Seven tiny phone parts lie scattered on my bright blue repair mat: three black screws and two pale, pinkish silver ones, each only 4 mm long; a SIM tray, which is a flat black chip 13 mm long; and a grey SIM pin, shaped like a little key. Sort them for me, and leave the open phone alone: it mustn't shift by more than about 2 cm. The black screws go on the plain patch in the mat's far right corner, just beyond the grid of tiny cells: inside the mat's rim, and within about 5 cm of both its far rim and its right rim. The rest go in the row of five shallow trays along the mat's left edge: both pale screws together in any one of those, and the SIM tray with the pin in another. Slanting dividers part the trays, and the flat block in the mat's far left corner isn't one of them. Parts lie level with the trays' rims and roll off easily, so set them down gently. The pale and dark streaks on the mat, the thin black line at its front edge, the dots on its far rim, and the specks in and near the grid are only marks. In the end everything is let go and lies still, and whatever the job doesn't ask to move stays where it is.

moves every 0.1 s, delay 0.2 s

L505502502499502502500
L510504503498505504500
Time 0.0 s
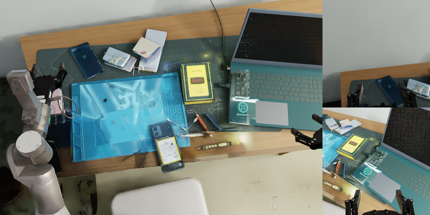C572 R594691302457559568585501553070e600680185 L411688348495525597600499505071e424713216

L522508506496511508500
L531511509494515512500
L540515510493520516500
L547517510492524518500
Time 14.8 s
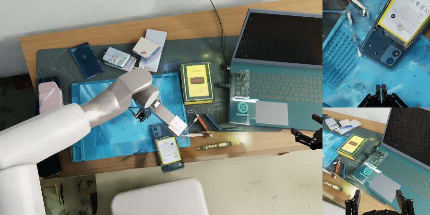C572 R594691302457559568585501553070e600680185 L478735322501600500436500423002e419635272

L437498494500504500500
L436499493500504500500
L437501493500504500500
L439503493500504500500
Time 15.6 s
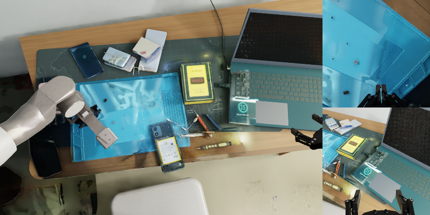C572 R594691302457559568585501553070e600680185 L431735316501600500427501432002e391630255

L479509497
L486509498
L494509498e495511497
L497509498e496511498
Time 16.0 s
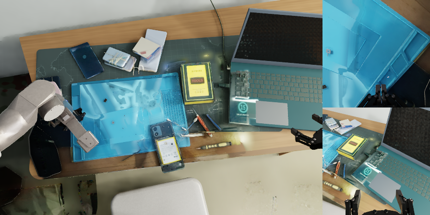C572 R594691302457559568585501553070e600680185 L422737314501600500426500433002e387631251

L502507499
L501505500
L500503501
hold
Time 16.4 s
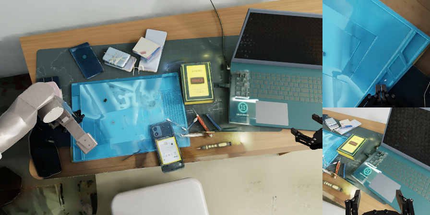C572 R594691302457559568585501553070e600680185 L421740314501600499426500433002e386633250

hold
hold
L501494500500501500521
L501486500500501500521
L507484506501499500514
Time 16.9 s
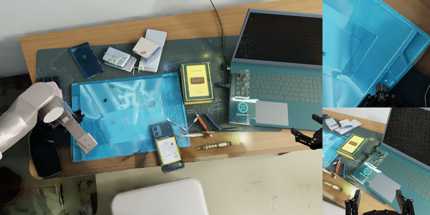C572 R594691302457559568585501553070e600680185 L421740314500600499426500433008e386633251

L513486512501497500500
L524490522500496500500
L530492530500494500500
L535498532500494500500
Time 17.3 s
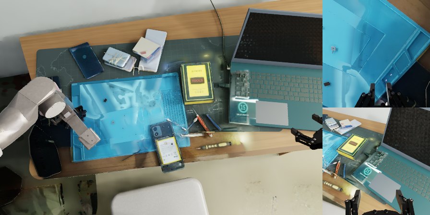C572 R594691302457559568585501553070e600680185 L424735317501600499428500431022e389632253

L535502532500494500500
L531506529500494501500
L527509526500494501500e536508520
L519512517500496500500e528507514
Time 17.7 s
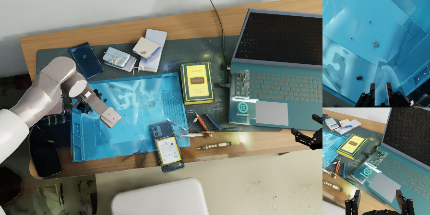C572 R594691302457559568585501553070e600680185 L437734330501600500434500425022e401634263

L510514511
L502513504
L501511500
L499509499
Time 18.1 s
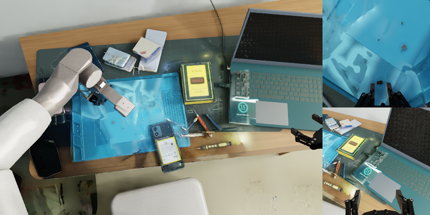C572 R594691302457559568585501553070e600680185 L444738337500600500438500422022e410638269

L500508499
L500504499
L499502499e503497501
L499502499e503497501
